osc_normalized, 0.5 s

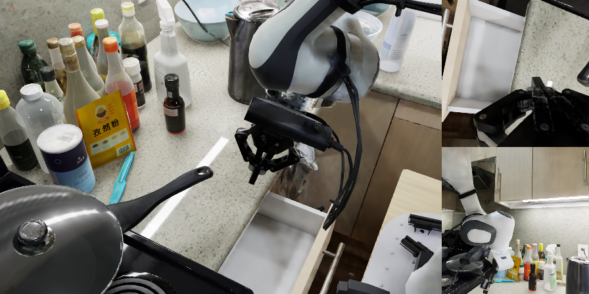R 379 -14 104, 17 33 -93, 94 24 26, 0. Camera 166 477 669, 37 -64 -68, -86 -50 0

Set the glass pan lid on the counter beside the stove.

[0.193, 0.307, 0.117, -0.071, -0.027, 0.100, 0.66]
